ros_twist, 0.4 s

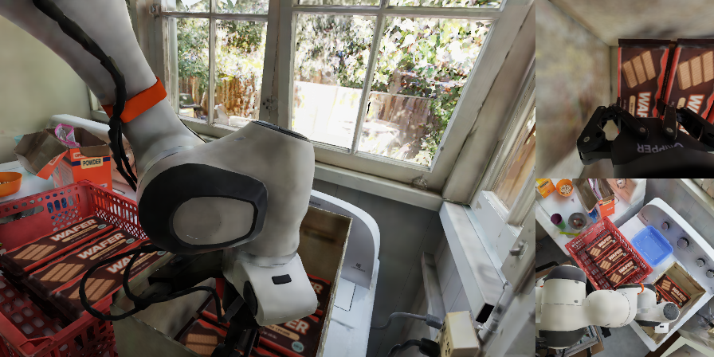R 416 -229 82, -12 -3 -99, 93 35 -12, 75. Camera 240 -392 482, 70 60 -38, 68 -73 11

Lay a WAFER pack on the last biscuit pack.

twist: {linear: {x: 0.001, y: 0.000, z: -0.003}, angular: {x: 0.00, y: 0.00, z: 0.00}}
gripper: {position: 0.088}
